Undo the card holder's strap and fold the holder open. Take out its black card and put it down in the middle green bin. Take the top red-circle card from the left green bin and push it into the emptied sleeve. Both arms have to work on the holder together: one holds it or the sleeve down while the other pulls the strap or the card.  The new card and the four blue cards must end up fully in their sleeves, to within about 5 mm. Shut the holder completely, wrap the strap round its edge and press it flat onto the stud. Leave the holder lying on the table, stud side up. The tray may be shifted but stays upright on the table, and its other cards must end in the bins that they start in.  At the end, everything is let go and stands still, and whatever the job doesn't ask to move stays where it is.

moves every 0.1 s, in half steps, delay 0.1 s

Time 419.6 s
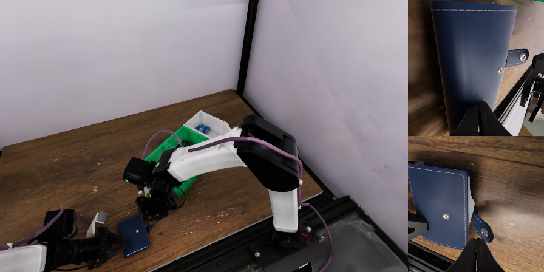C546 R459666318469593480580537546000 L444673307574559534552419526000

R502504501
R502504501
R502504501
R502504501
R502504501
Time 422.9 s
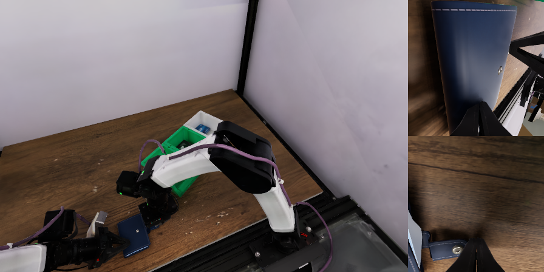C546 R464677322494600493587509549000 L444672307574559534552419526000

R491498490
R491498490
R491498490
R491498490
R491498490
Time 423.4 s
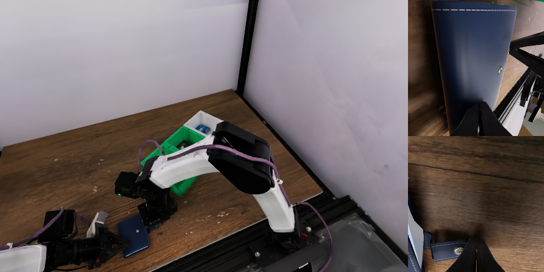C546 R464677322495600494587507549000 L444672307574559534552419526000

R492498492
R492498492
R494498493
R494498493
R494498493
R494498493
R494498493
R494498493
R496498494
R496498494
R496498494
R496498494
R496500494
R496498494
R492498494
R489496491
R486492492
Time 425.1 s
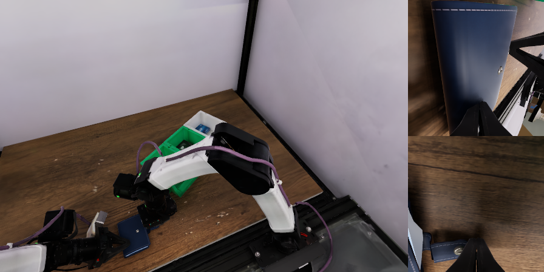C546 R464677322496600496587506549000 L444672307574559534552419526000

R484488491
R482482490
R480478491499498506500
R476474490495498511500
R473468488492498518500
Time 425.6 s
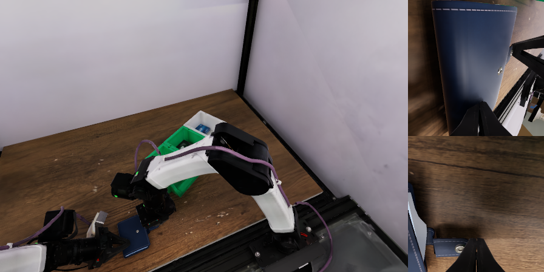C546 R464675322498600495587504549000 L444672307574558533552419527000

R469462486487498529500
R468456484481498540500
R464450482473500552500
R462448483467500560500
R464460493475498548500
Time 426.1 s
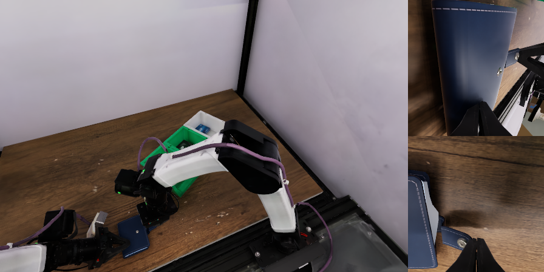C546 R462671318482597485585523547000 L444672307574558533552419527000

R476474509488500532500
R491486526502502516500
R505494537508504508500
R515496541510506502500
R516496542511508500500
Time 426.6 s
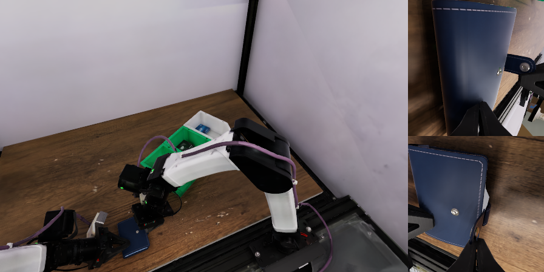C546 R457668314470592474579539547000 L444673307574558533552419527000

R516496538512506499500
R510496526510504498500
R506500516508502497500
R508504508504502495500
R507504505
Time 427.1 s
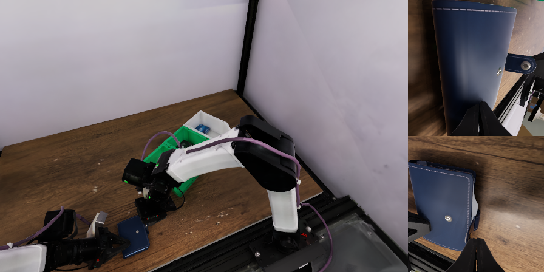C546 R458667318468592479580538546000 L444673307574558533552419527000

R506504501
R504502500
R503502497
hold
hold
